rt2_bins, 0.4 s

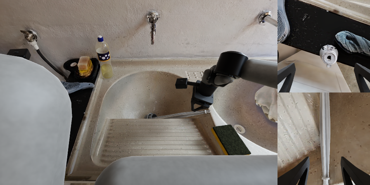R 425 -170 20, 4 12 -99, 93 -36 0, 47. L 365 424 177, 11 -33 -94, -95 -31 -1, 89. Base. Camera 63 62 479, 69 1 -72, 0 -100 -1

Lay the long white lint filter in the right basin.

0 132 130 104 115 130 130 119 128 128 128 128 128 128 3 128 128 128
